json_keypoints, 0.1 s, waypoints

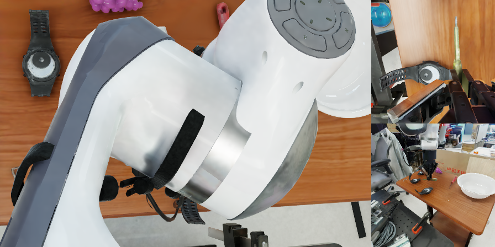R 513 16 70, -13 -1 -99, 99 -5 -13, 12. Camera 445 198 719, 11 -27 -96, -3 -96 27
{"arm": {"points": [527.9, 16.6, 189.4, 496.8, 16.4, 72.5, 528.2, 14.7, 68.4]}}

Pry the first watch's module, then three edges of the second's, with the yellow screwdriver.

{"arm": {"points": [559.1, -14.2, 181.1, 543.4, 11.4, 64.4, 563.7, 11.2, 63.4]}}
